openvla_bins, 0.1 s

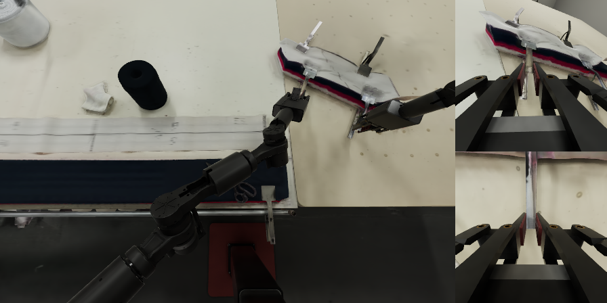R 528 -93 754, 7 10 99, 89 44 -11, 15. L 295 -234 753, 48 -52 71, 88 29 -38, 15. Camera 742, 2 -29 -96

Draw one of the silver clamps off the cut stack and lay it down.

128 129 128 128 128 128 0 128 128 128 128 128 128 0
